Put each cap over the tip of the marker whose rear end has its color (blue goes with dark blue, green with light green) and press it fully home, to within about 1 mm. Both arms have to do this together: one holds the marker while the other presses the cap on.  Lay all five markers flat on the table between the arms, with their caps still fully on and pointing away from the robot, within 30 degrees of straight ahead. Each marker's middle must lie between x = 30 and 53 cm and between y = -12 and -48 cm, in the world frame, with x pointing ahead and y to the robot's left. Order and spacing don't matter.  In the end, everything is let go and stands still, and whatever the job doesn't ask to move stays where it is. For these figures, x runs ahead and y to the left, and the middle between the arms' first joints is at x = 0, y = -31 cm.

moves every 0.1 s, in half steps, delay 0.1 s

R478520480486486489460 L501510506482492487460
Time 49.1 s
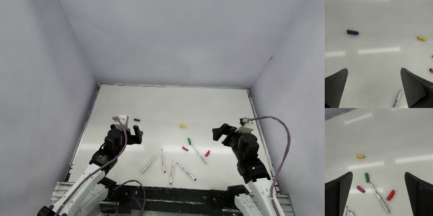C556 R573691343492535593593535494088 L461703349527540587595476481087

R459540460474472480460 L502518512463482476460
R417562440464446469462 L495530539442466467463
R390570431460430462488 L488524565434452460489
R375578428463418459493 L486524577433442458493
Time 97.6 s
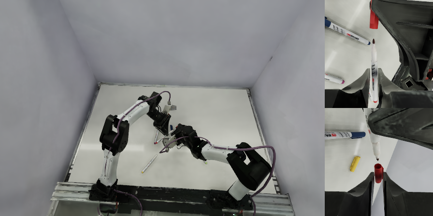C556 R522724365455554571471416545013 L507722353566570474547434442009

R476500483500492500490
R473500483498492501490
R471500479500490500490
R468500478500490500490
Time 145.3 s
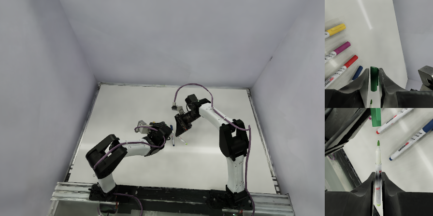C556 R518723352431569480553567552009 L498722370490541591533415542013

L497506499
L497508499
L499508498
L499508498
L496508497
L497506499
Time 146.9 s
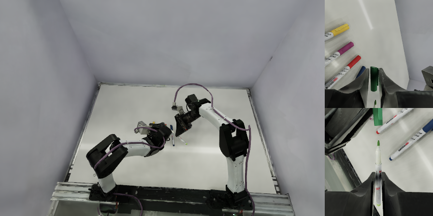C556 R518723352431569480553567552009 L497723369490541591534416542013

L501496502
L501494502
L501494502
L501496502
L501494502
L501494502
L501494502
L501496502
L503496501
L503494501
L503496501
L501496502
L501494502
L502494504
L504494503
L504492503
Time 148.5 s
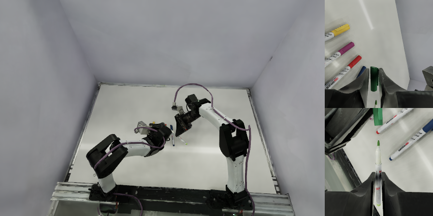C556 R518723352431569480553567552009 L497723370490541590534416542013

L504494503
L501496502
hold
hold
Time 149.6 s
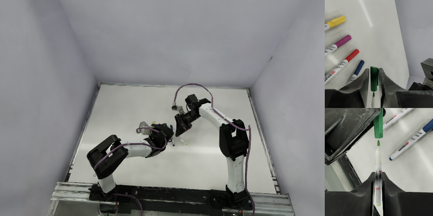C556 R518723352431569480553567552009 L502723367494541591536416541013

L531498473502510499490
L531498473502510499490
L527498477502510499490
R498500501 L521498480499508498490
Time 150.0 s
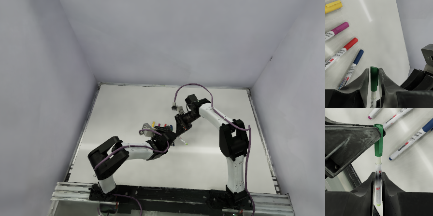C556 R518724352431569480553567552009 L506723363499541591538416539013

R496498505504498503492 L518500486499506498490
R494498510505498504492 L521500484498508496490
R491496514507500505492 L527500482497510495490
R488494520510500506492 L530500480497512495490
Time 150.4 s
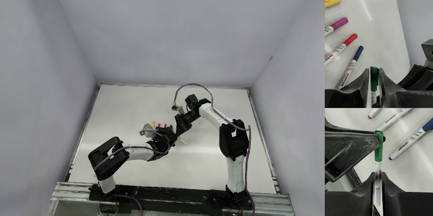C556 R518724352431570480553567552009 L507723362500541591538416538013

R488494520510498506492 L530500480497512495490
R488494520510498506492 L528500481497512495490
R490494521510500506492 L528500481497512495490
R489494522511500508492 L529500483497512495490
R489494522511500508492 L529500483497512495490
R489494522511500508492 L529500483497512495490
R488494520510500506492 L526498484497512495490
R490494521510500506492 L524498485497510495490
R490494519510500506492 L524498485497510495490
R491494518508500507492 L518500491498508496490
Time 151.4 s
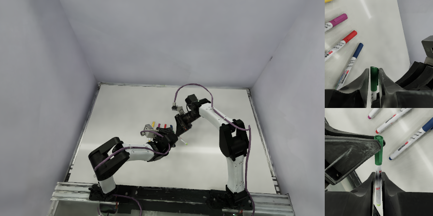C556 R518724352431570480553567552009 L508723361501542591538416538013

R490494519508498507492 L518498491498508496490
R490494516508498507492 L516500492498508496490
R489494517508498507492 L516500492498508496490
R489494517508498507492 L516500492498508496490
R490494516508498507492 L516498492498508496490
R490494516508498507492 L516498492498508496490
R489494517508498507492 L516500492498508496490
R489494517508498507492 L516500492498508496490
R489494517508498507492 L516500492498508496490
R496496509504500503492 L507498496501502497526
R500498500500500500492 L498498501503498501526
L489502497499496503523
R504500482489498497492 L455502512502482508500
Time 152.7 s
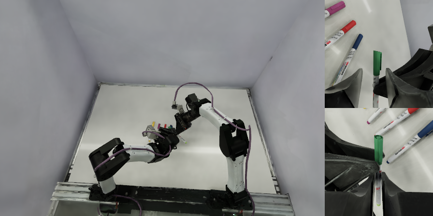C556 R518724355429569485552566555009 L512724358507543590539416537037

R503500476489498497492 L452492491502480508500
R502500474487498496492 L453482466503482510500
R515516503496524471492 L430464435505486509495
R530530532505552448492 L409454416507490505495
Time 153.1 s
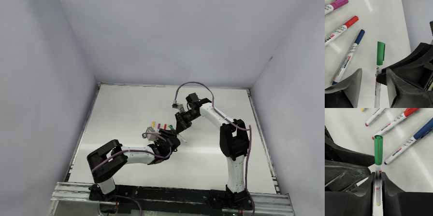C556 R517724357429569487553565555009 L515720350512545589539416537037

R543536543515578425492 L369470444509480509500
R559534544523594414492 L354488479509470513500
R553534538529598417492 L375512515508464520500
R549538538534596422492 L396528529508466525500
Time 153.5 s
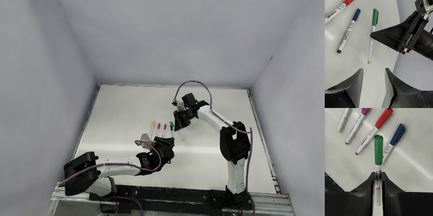C556 R517727365452586517583539539009 L507712337520544588534413535033

R547562521526580433492 L411530537508466525500
R548578506516564440492 L416526539510466524500
R557582493504544451492 L420522537512468523500
R562586486494532458492 L421520539512468523500
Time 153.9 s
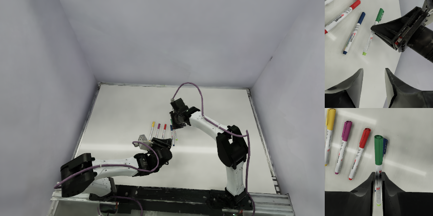C556 R515731368477589539597517518009 L506713337518545588535414537033

R564586480486522464492 L426518536511470521500
R562580472483516466492 L441508533511474517500
R557568471482512469492 L460498523511480512500
R556560469484510470492 L473496514511486508500
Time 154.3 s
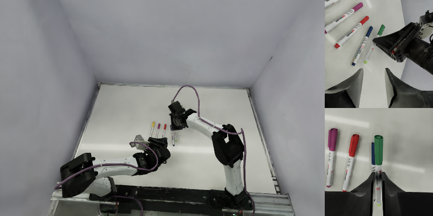C556 R517737369483590539598513513009 L499716340508544589538416538033

R555552471485508472492 L482494509507490505500
R553546472486508473492 L488494506506494503500
R552544471486508473492 L496494505
R552544471486508473492 L501496502
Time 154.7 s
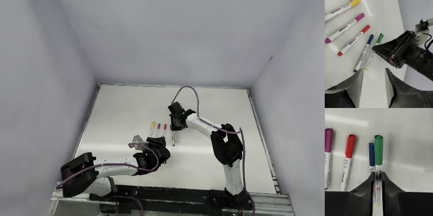C556 R517738369484591539598512512009 L496716341503541591539416537033

R552544471486508473492 L503498501
R552544471486508473492 L504498500
R550542470485508476492 L504498500
R542532472487506480492 L504498500
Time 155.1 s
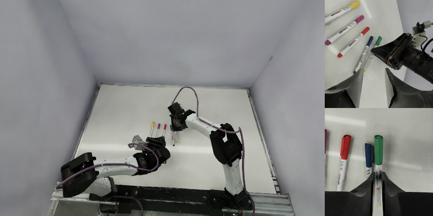C556 R519740368488592538599508511009 L496715342502541591539416537033

R529516478491504487492 L504498500
R516504487495502491492 L504498500
R506498495 L504498500
R502496499
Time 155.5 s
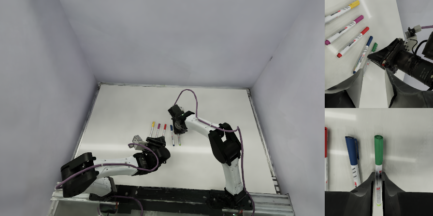C556 R523744365496594534600501509009 L496715342502541591539415537033

R500496500
R498496501
R497496499
R497496499
R498496501
R498496501
R496496502
R496496502
R496496502
R496496502501500502520
R496494502501500502520
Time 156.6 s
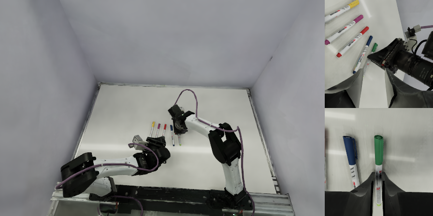C556 R524744365497594534600500508010 L496715342503541591539416537033

R493466508508500507518
R487438518515500512500
R488400515520498517500
R489366510525494518500
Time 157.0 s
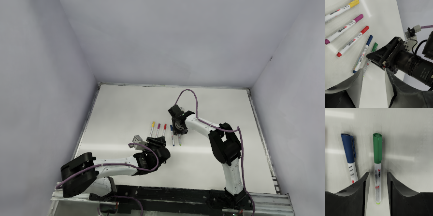C556 R524742365497594534600501508027 L497715342503541591539416537033

R515368494518492513511
R541392479507490505511
R585432465494494497508
R621462455486500491500
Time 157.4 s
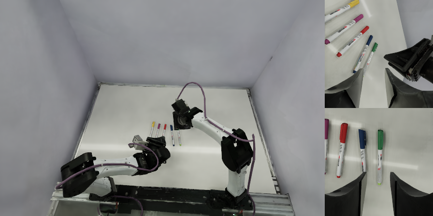C556 R527723364491591541599506510038 L497715342503541591539416537033

R617492453484502490500
R595510453486498491500
R547512469492494497500
R517510480496492500500
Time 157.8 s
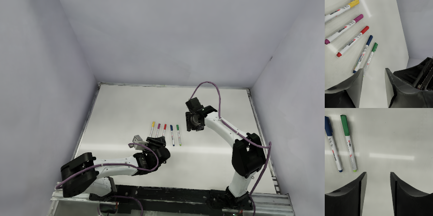C556 R544723359498594534600500505038 L497715342503541591539416537033

R501498493501492502500
R498494496504492503500
R499494498504494503500
R499494498504494503500
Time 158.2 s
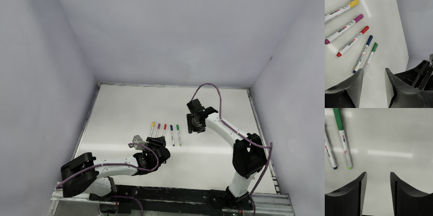C556 R544724358497595533600501506038 L497715342503541591539416537033

R497494499504496503500
R496494502504496503500
R496496505
R497498506
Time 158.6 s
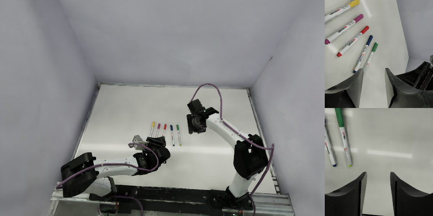C556 R544723357496594533600501509038 L497715342503541591539416537033

R497500504
hold
hold
hold
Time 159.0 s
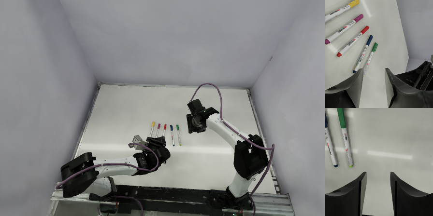C556 R544723358495594534600502509038 L497715342503541591539416537033

hold
hold
hold
hold
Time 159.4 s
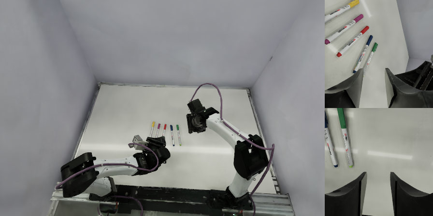C556 R544723358495594534600502509038 L497715342503541591539416537033

hold
hold
hold
hold
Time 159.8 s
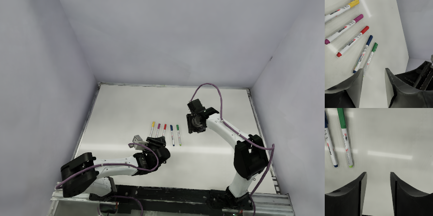C556 R544723358495594534600502509038 L497715342503541591539416537033

hold
hold
hold
hold
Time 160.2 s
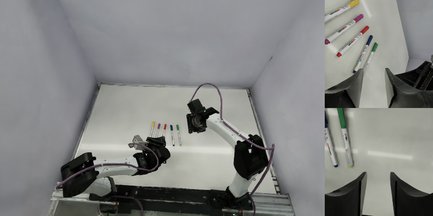C556 R544723358495594534600502509038 L497715342503541591539416537033

done
